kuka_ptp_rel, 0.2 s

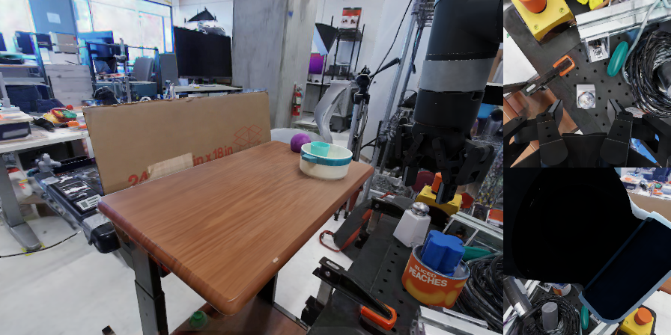R joints -204 -94 139 -134 -97 99, 358 -47 79, -7 -10 -99, -84 54 0, 54. Camera 337 432 251, 59 -71 -38, -75 -66 6

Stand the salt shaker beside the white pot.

PTP_REL {A1 0.05, A2 3.36, A3 1.67, A4 -5.17, A5 -0.02, A6 -1.11}
GRIP(54.0)
